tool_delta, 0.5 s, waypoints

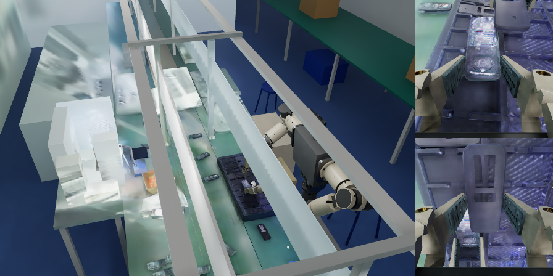R 294 1663 1754, 0 100 0, 97 0 24, 46. L 287 1689 1648, -22 69 69, 95 -3 32, 45. Camera 1777, 0 60 80, 100 0 0

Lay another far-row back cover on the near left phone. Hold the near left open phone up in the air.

R500500500500500500487 L517535522495497508488
